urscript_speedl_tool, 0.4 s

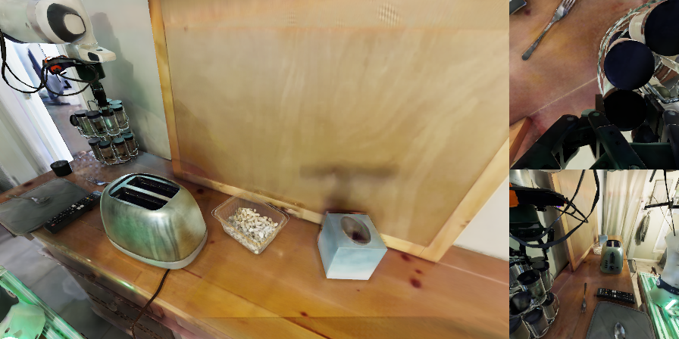R -537 305 777, 0 100 0, -59 0 81, 43. Camera 546, 3 57 82, 100 -5 0

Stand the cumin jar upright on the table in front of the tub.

speedl(in_tool([-0.011, 0.006, -0.132, -0.03, -0.03, -0.01]), a=5)
rq_move(246)
